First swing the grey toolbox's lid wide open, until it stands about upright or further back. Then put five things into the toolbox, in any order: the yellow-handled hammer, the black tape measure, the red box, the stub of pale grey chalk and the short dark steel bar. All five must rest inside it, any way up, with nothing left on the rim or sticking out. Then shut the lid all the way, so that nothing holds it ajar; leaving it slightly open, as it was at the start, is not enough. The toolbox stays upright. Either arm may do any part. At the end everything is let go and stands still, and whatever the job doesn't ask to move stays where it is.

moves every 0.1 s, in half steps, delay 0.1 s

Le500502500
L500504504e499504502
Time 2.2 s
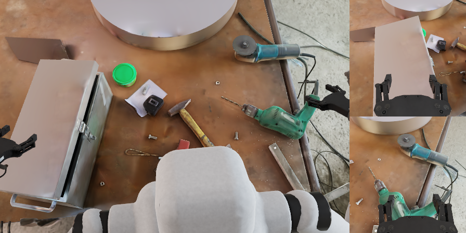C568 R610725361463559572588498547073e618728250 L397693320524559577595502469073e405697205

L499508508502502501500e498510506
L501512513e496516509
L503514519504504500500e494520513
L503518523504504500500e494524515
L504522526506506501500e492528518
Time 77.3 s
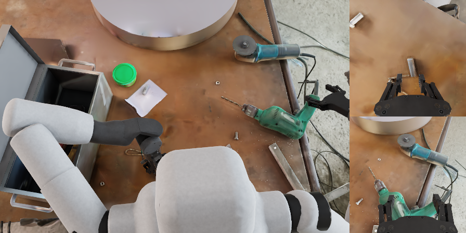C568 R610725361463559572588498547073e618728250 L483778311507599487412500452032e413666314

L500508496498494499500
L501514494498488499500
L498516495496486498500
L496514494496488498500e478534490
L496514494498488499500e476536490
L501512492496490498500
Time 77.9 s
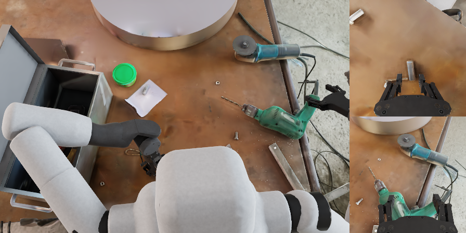C568 R610725361463559572588498547073e618728250 L482782310509599486418500443032e411670314

L502506496498494499500
L502506501
L500508500e491520496
L500510500e490522493
L501508498
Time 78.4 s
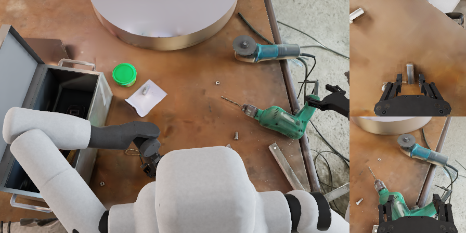C568 R610725361463559572588498547073e618728250 L483784309510599486419500441032e409674313

L500506500
L500506500
L500508500
L500508500500500500491
L498508499500500500491e493516495
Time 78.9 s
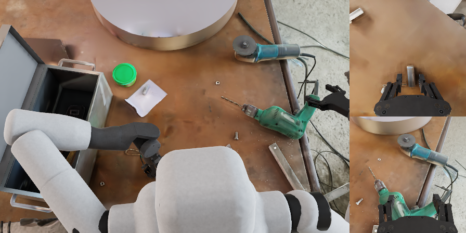C568 R610725361463559572588498547073e618728250 L483785309510598486419500441029e408676313

L498508499500500500495e492518494
L501504498
hold
hold
L499502502500500500476
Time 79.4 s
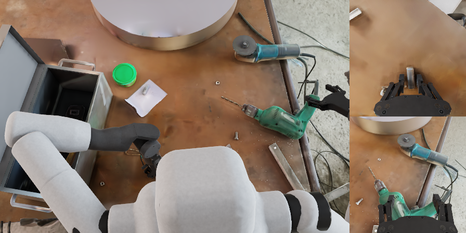C568 R610725361463559572588498547073e618728250 L483786309510598486419500441024e408678312

L499502502500500500476
L500500500500500500487
L500500500500500500489
L500500500500500500489
L500500500500500500489
L500496500
L500490500
L500492500
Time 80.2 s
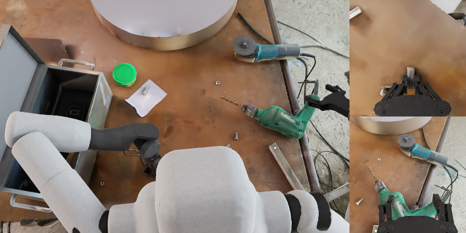C568 R610725361463559572588498547073e618728250 L483786309510598486419499441012e408678312

L502494501
hold
hold
L497476503
L493452506
L479444524505502498490
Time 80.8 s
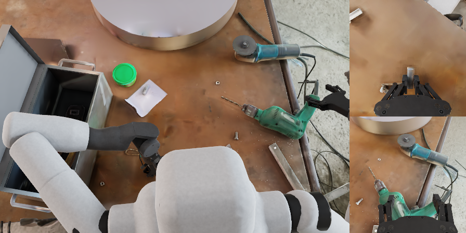C568 R610725361463559572588498547073e618728250 L481779310510598485419500441012e404674308

L464446537510504498490
L448440549515504500490
L439436554517506501490
L435432559520506500490
L433432560520506498490
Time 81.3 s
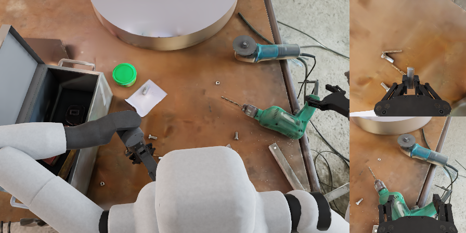C568 R610725361463559572588498547073e618728250 L469766321510599497416506446012e395667295

L433432560520508498490
L433432560522508499490
L432432562523508497490
L431432564524508495490
L430430566526510496490
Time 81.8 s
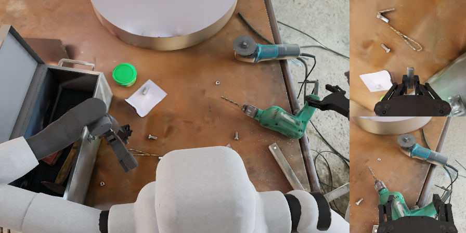C568 R610725361463559572588498547073e618728250 L450747337513598516411518458012e385669273

L431430564526510496490
L431430564527510494490
L428430565527512494490
L429430563527512494490
L429430563527512494490
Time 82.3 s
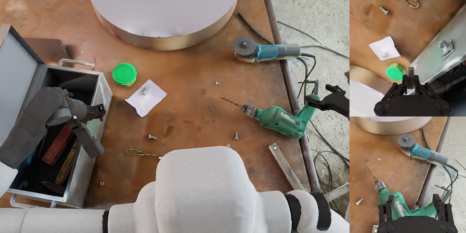C568 R610725361463559572588498547073e618728250 L434732350519592533408529474012e382675261

L437438555525512493490
L444444548520510494490
L469468526511506496490
L487488510
hold
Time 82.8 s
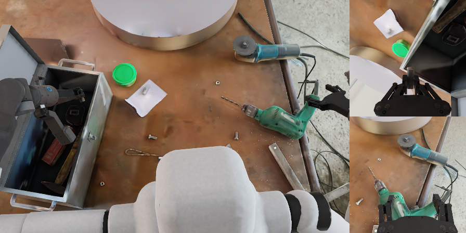C568 R610725361463559572588498547073e618728250 L424722359526586543408535486012e382677257

hold
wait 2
L494504508499498502490e499496506
L483524523496496505490e501484522
L468556543492496508490e504474545
L456588557488498512490e508468567
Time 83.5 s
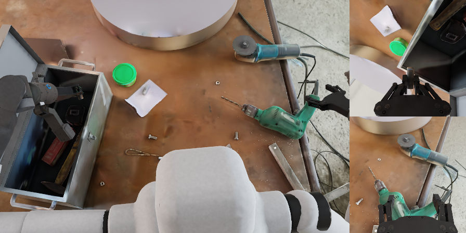C568 R610725361463559572588498547073e618728250 L419729366522588543406531483012e383674265

L450614561484498517490e516470588
L452634560483502519490e523482602
L459646554482508521490e531496609
L468652543480514520490e539512611
L480646531483518519490e543524602
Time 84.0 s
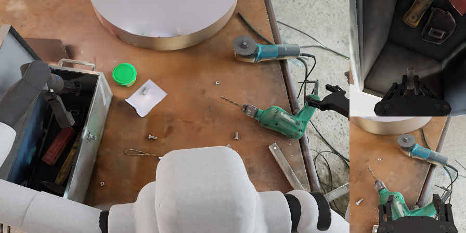C568 R610725361463559572588498547073e618728250 L409757381510594532402515486012e388671284

L489632515485518515490e540532583
L498604506486514511490e534532563
L502566501492508508490e523522538
L503530499497504503490e511510516
L501510498
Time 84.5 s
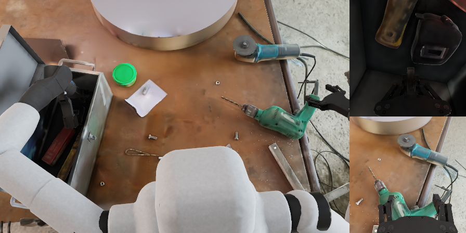C568 R610725361463559572588498547073e618728250 L408778383504597524400505496012e395676299

L501504498
L503502499
L503502499
L503502499
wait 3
L501512498
L500522500
L500522500
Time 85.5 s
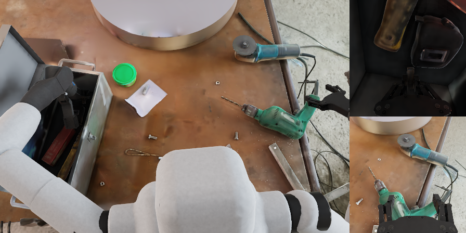C568 R610725361463559572588498547073e618728250 L408781383504597523400505496012e396677299

L498518499
L498510499500500500517
L498504499500500500517
L498500499500500500513
hold
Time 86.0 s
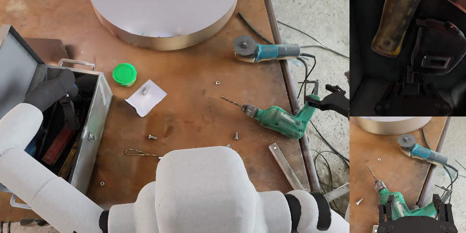C568 R610725361463559572588498547073e618728250 L408783383505597523400505496027e396678300

hold
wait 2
L499474502
L499450502
L503414503504504502500
L509390504507508503500
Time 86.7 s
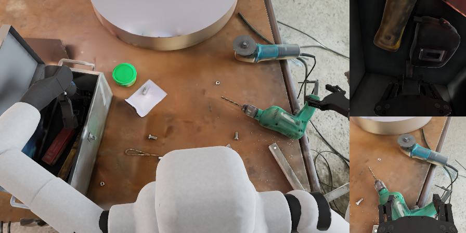C568 R610725361463559572588498547073e618728250 L407774382503597522400504497027e395674297

L521378507512512503500
L530378506512516503500
L543382506514520504500e494450469
L553384508515522505500e497450472
L564394504515522505500
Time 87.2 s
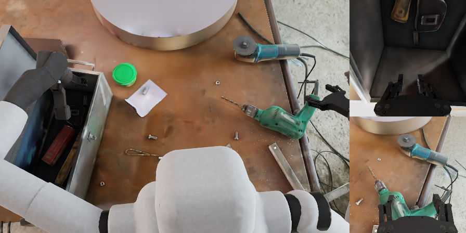C568 R610725361463559572588498547073e618728250 L415745383503595531401500512027e392664290

L571400502515522505500
L582406503516524503500
L588410503518524503500
L584428502516522503500e514458493
L580438502514522502500e517456496
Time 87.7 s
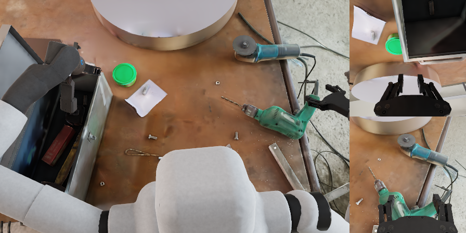C568 R610725361463559572588498547073e618728250 L435724384508590543405494531027e393657286

L541466500508512501500
L513488499
hold
hold
hold
